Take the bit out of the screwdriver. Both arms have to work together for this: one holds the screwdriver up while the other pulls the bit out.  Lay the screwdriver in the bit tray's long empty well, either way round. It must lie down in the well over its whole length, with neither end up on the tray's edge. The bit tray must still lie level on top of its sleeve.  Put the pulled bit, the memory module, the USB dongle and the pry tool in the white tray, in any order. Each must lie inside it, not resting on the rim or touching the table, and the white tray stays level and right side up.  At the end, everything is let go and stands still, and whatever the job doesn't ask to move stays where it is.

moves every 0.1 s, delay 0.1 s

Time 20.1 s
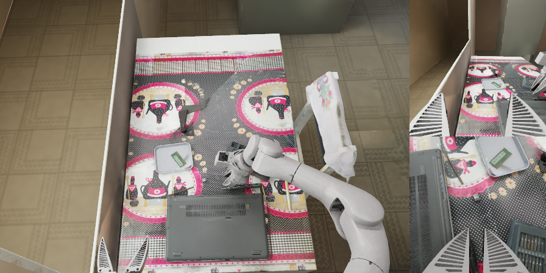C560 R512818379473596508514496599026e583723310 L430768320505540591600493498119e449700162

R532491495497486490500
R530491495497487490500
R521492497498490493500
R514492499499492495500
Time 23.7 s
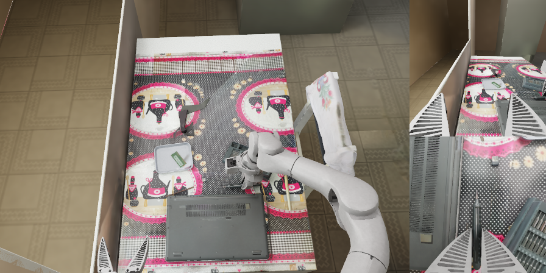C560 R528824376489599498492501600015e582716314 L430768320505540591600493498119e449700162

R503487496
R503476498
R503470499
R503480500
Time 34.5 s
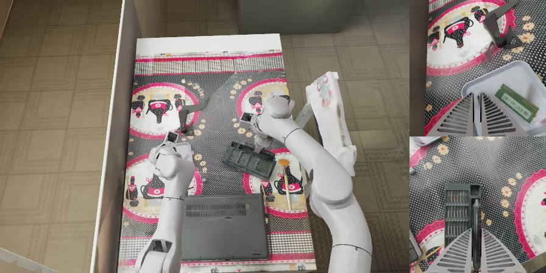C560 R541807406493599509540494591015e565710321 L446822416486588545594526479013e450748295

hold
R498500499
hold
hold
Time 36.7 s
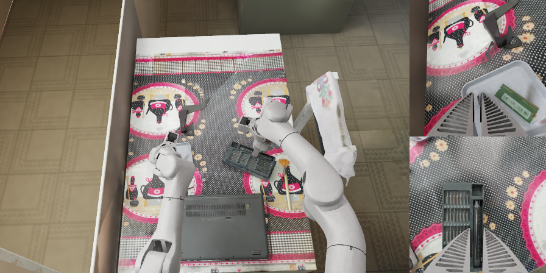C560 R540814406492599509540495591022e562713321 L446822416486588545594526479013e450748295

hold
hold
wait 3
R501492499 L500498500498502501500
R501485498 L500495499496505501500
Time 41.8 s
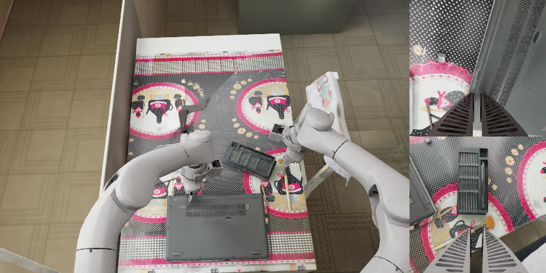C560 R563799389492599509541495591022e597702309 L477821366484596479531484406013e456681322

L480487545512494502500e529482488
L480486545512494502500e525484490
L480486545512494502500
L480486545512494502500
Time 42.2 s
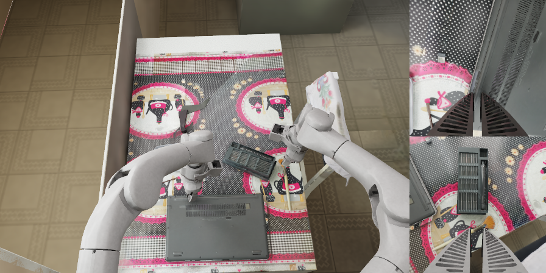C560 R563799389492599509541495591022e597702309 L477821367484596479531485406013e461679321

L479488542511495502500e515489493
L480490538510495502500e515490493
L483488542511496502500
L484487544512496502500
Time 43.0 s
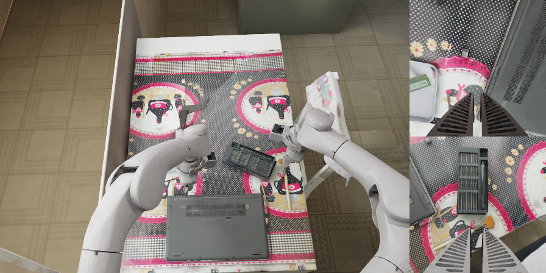C560 R563799389492599509541495591022e597702309 L472818376483598486535493407013e464676319

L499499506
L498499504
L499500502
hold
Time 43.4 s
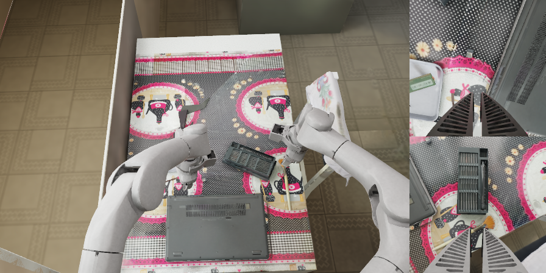C560 R563799389493599509541495591022e597702309 L472817378483598488536495407013e464676319

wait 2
L493500503500500499500
L487500506500500497500
L474500510501500496500
L465499514502500495500
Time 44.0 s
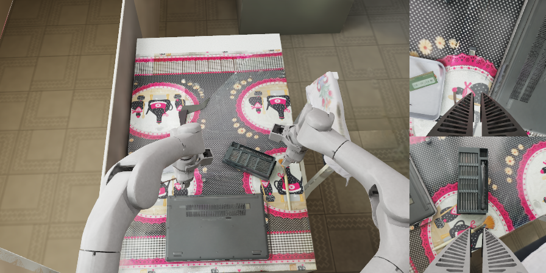C560 R563799389493599509541495591022e597702309 L469818379486598488536494407013e460675320

L460498516503500494500
L460498517503501494500
L469499513502501496500
L479499508501500497500
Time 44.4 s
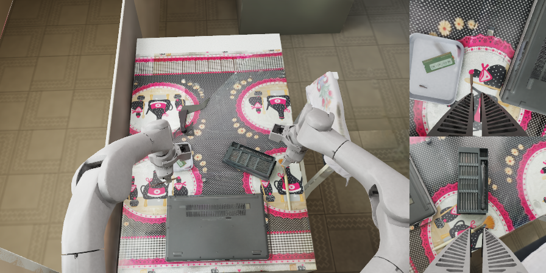C560 R563799389493599509541495591022e597702309 L455817385494599492535495406013e447671322

L490499502
L495500500
L498500499
L498500499
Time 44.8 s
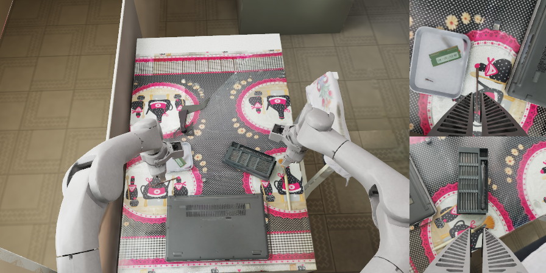C560 R563799389493599509541495591022e597702309 L452817386496600493535495407013e443671322

L498500500
L498500500
hold
hold
hold
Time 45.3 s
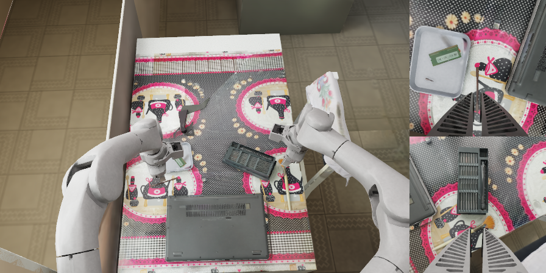C560 R563799389493599509541495591022e597702309 L451817386496600493535495406013e443671322

hold
L500507499
L500514499
L500518500
L500520500
L500517500
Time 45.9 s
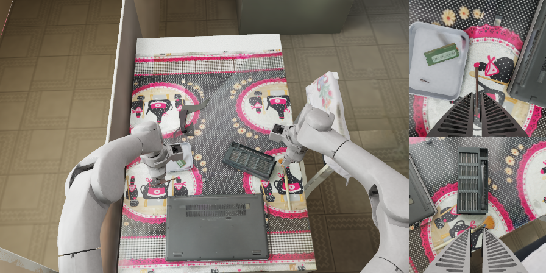C560 R563799389493599509541495591022e597702309 L451822386496600492535494406013e444674323

L500513500
L500508501
L499506501
L499504501
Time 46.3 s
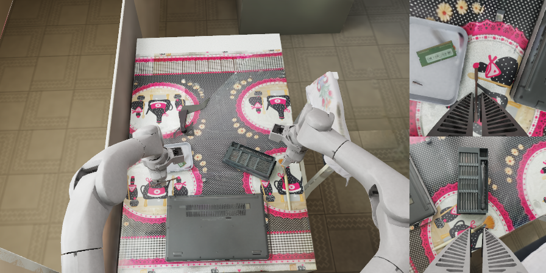C560 R563799389493599509541495591022e597702309 L451826386496600492535494406013e444678323

L499503501
L500503501
L500503501
L500502501
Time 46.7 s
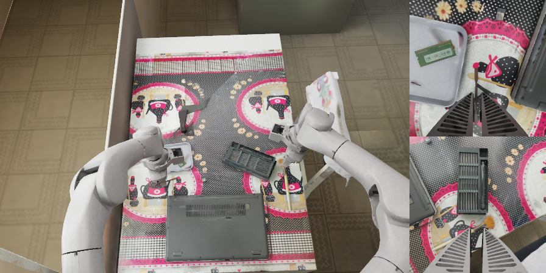C560 R563799389493599509541495591022e597702309 L451827386496600492535494406012e444679324

hold
L500502501500500500495
L500502501500500500495
L500501499500500500495
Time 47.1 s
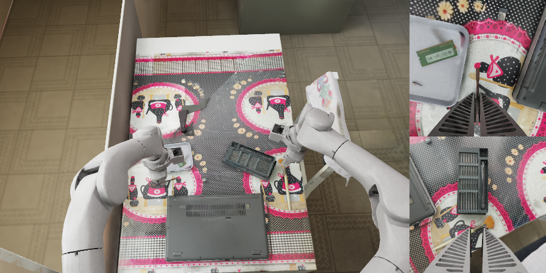C560 R563799389493599509541495591022e597702309 L451827386496600493535495406006e445679324

hold
L500501498
hold
L500501498500500500504
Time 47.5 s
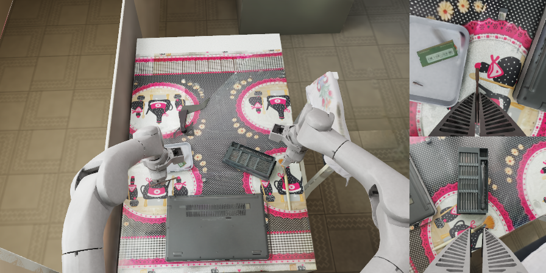C560 R563799389493599509541495591022e597702309 L451827387496600493535495406004e444679324

L500492498
L500484498
L499473502
L500468501
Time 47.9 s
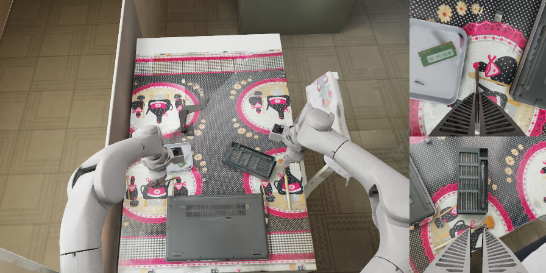C560 R563799389493599509541495591022e597702309 L451824386495600493534495406004e444676323

L501479501
L501491501
L501498499
L501499499
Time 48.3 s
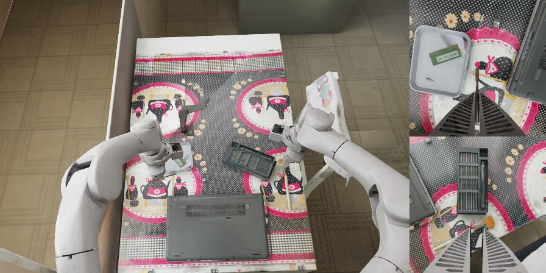C560 R563799389493599509541495591022e597702309 L451817386495600493534495406004e443670322

L501499498
L501499499
hold
hold
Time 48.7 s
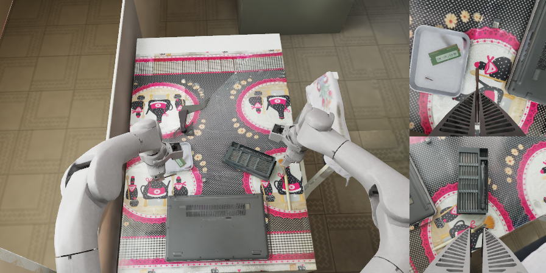C560 R563799389493599509541495591022e597702309 L451817386496600493534495406004e443670322

hold
L503499510502501500500
L506499519505502501500
L511499535510505503500
L513498549513507504500
L515498555515508504500
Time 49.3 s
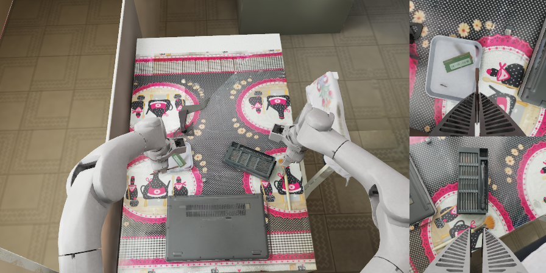C560 R563799389493599509541495591022e597702309 L453816397493600503532505405004e446672322

L516499556515508504500
L514510543511507503500
L510521531508505502500
L504526515504503501500
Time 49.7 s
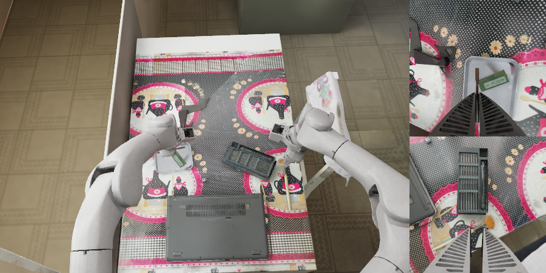C560 R563799389493599509541495591022e597702309 L459817418490597522523524406004e453682322

L501525506
L500516502
L500509500
L500503500501501501514
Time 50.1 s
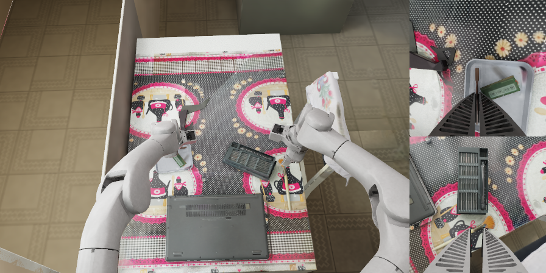C560 R563799389493599509541495591022e597702309 L459823420490597523522525406004e456690322

L499501500501501501510
L499500501500501501505
L499500502
hold
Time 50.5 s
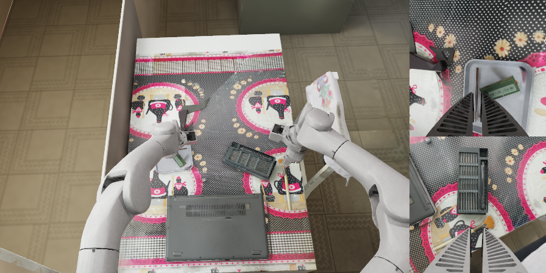C560 R563799389493599509541495591022e597702309 L459824420490597524522525406013e456690322

hold
hold
hold
hold
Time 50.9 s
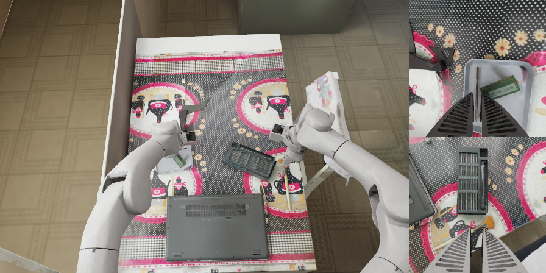C560 R563799389493599509541495591022e597702309 L459824420489597524521526406013e456690322

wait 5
L501491498500500500505
L502483496500500500505
L512478486498500500500
L524479475497500500500
L534486468496500501500
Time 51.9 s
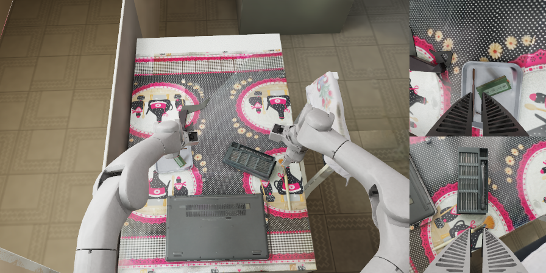C560 R563799389493599509541495591022e597702309 L462819415489597522519524405017e456683322

L538492464494500502500
L541496462494501502507
L541497461494501501507
L539497462494501501500
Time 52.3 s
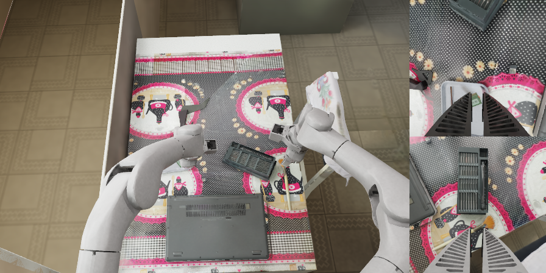C560 R563799389493599509541495591022e597702309 L478816401487598515518517403021e463676319

L536497464494501501500
L528499471495501501500
L520499479497500501500
L511499489e500501500
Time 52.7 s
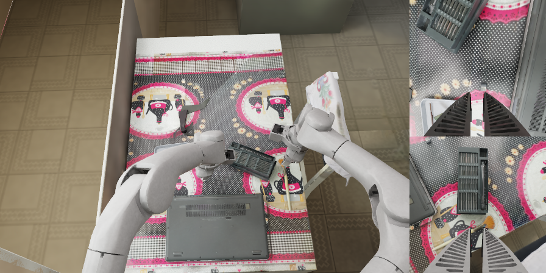C560 R563799389493599509541495591022e597702309 L490816389486599509516511402023e469675317

L505499495e495501502
L495501499
L498501498
hold
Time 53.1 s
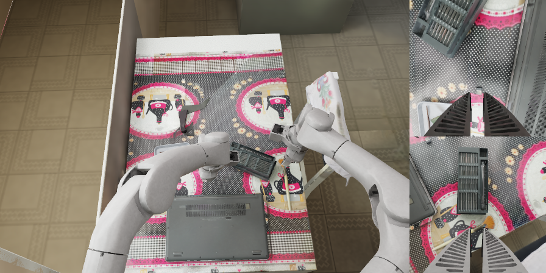C560 R563799389493599509541495591022e597702309 L493815388486599508516510402023e469675317

hold
hold
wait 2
L499507501
L498514501
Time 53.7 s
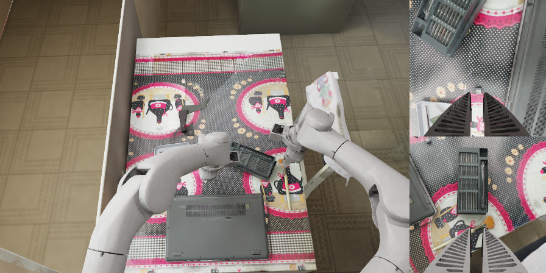C560 R563799389493599509541495591022e597702309 L492816387485599507517510402023e469676317

L498518502500499500500
L500520502
L501516501
L501513499500499499500e496513503
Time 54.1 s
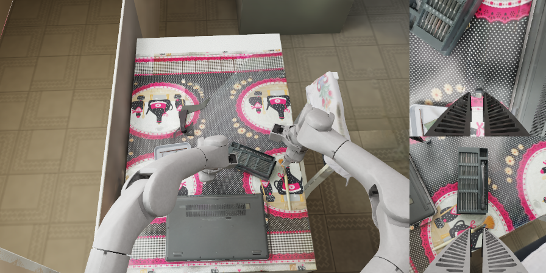C560 R563799389493599509541495591022e597702309 L491823388485599507518510402023e470681317

L501508500e494509503
L496506500
L498503501
L500502502
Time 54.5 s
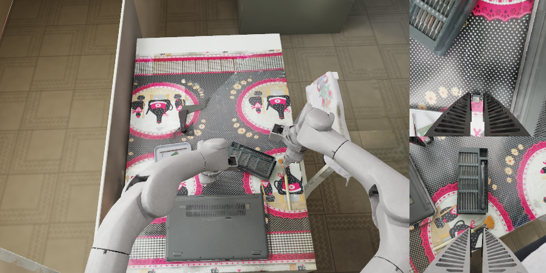C560 R563799389493599509541495591022e597702309 L492826387486599507519510402023e469684318

L500501502
L500502500
L500501500500501500494
L500501500500501500494
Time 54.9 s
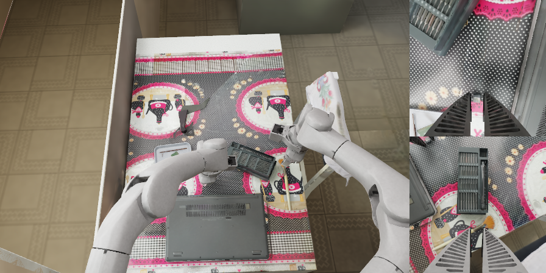C560 R563799389493599509541495591022e597702309 L492826388486599507519510402022e469685318

L500500501500500500489e497504502
L500499502500500500491e497505501
L498500499499499501493
L498500500500500501493
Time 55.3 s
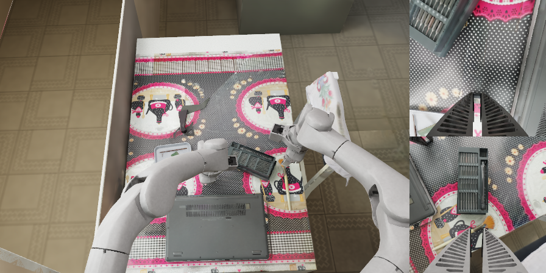C560 R563799389493599509541495591022e597702309 L492826388486599507518510402012e468685318

L501500499500500500495
L501500499500500499504
L501491498
L501482498
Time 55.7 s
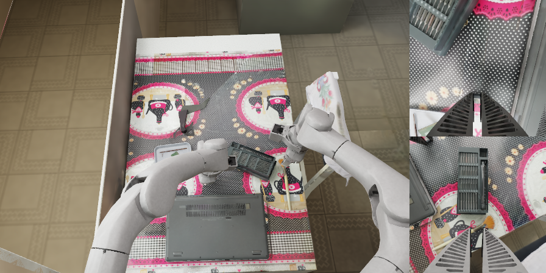C560 R563799389493599509541495591022e597702309 L492826388486599507518510402012e468684318

L501473501
L501468501
L500478502
L499491503
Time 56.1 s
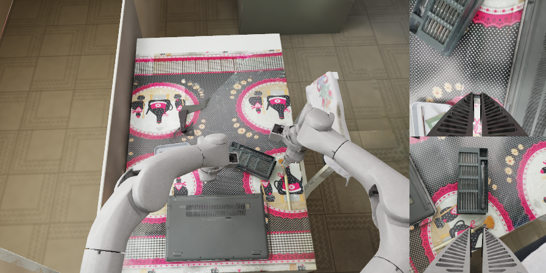C560 R563799389493599509541495591022e597702309 L492817387486599507518509402012e466677319

L500498501
hold
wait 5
L492500505
L484500509499500501500
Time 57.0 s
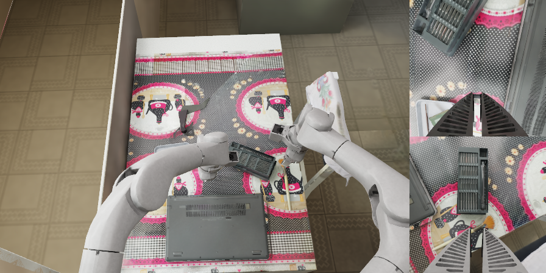C560 R563799389493599509541495591022e597702309 L491815387486599507519510402012e464675319

L470499516
L462498523499501500500
L454498527
L452497529499500500500
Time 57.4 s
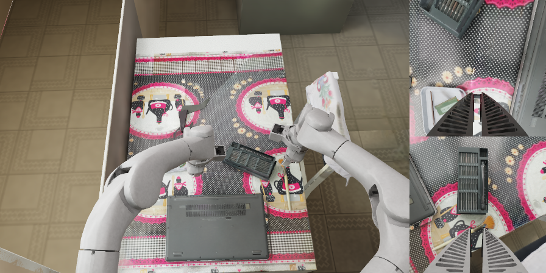C560 R563799389493599509541495591022e597702309 L479815393485599505518508402012e460676320

L452499528
L453502526499500501500
L465513518
L477522513
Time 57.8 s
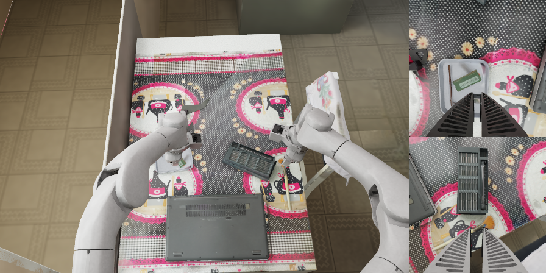C560 R563799389493599509541495591022e597702309 L461815403485599504519507402012e455681322

L488525504
L495523500
L499515499
L499508499
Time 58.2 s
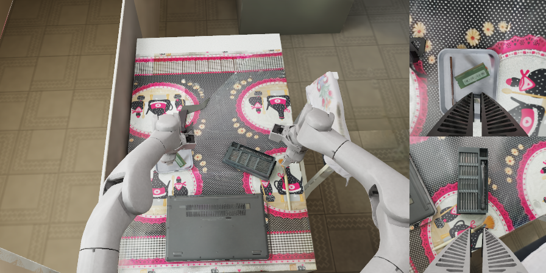C560 R563799389493599509541495591022e597702309 L457823406485599504519506402012e456691322

L498503499499501501514
L498502500499501501510
L499501501500501501506
L499501499e498498501
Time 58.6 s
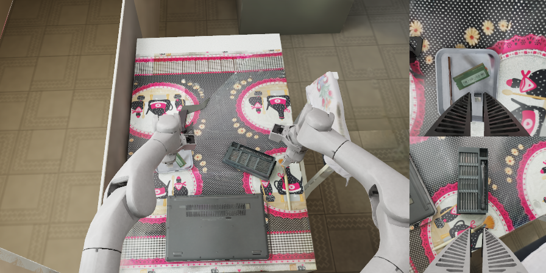C560 R563799389493599509541495591022e597702309 L457824405485599503519506402022e458694321

L498501500
L497500501
L499500500
hold
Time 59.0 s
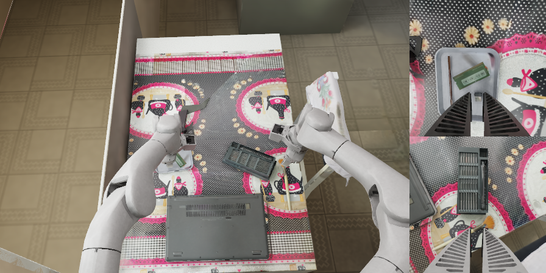C560 R563799389493599509541495591022e597702309 L456824405485599503519506402022e457694321

hold
hold
hold
hold
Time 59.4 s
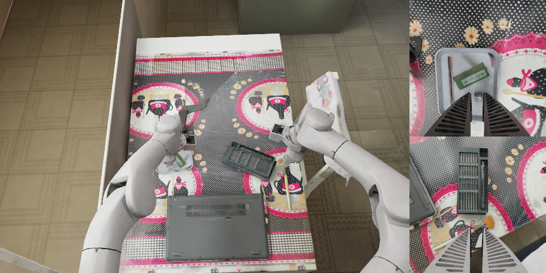C560 R563799389493599509541495591022e597702309 L456824406484599503518506402022e457694321

hold
L501492499
L502484500
L510471504
L520464503
L520468502
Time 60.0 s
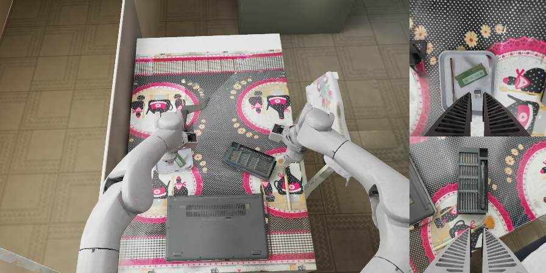C560 R563799389493599509541495591022e597702309 L458817405484599503518506402022e457688322

L516476502
L510487501
L506495500
L503499499
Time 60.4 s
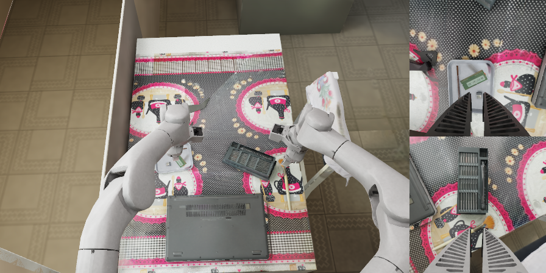C560 R563799389493599509541495591022e597702309 L463810406484599503518506402022e458682321

L503499499
L503499500
L502499500
hold
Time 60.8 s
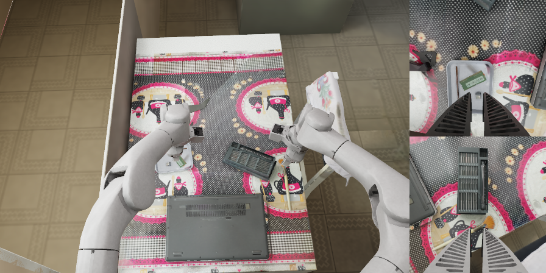C560 R563799389493599509541495591022e597702309 L463810405484599503518506402022e458682321

hold
hold
hold
hold
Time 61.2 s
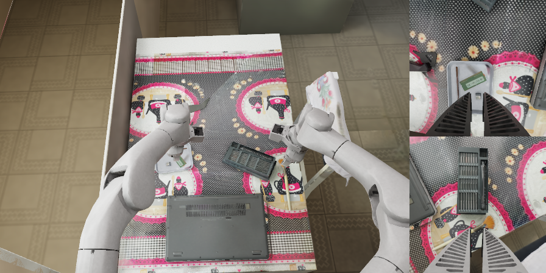C560 R563799389493599509541495591022e597702309 L464810405484599503518506402022e458682321

hold
hold
hold
hold
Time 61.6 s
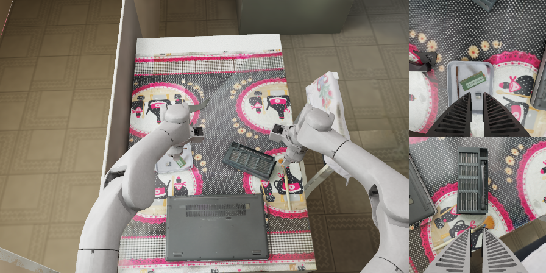C560 R563799389493599509541495591022e597702309 L464810405484599503518506402022e458682321

hold
hold
hold
hold
